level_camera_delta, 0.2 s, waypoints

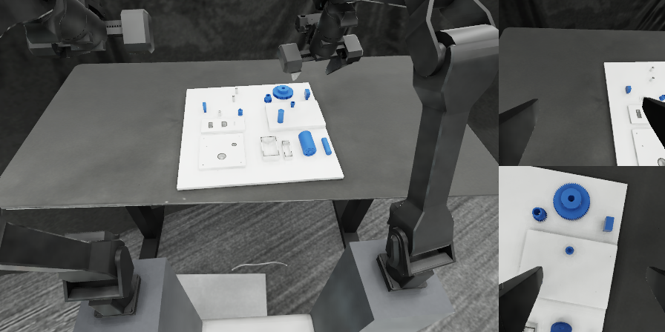R 149 397 641, -9 93 36, 97 -1 25, 86. L -256 256 509, -5 66 75, 100 0 7, 86. Camera 533, -1 76 65, 100 1 0

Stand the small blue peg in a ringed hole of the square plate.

R477548511487496497501 L500500500
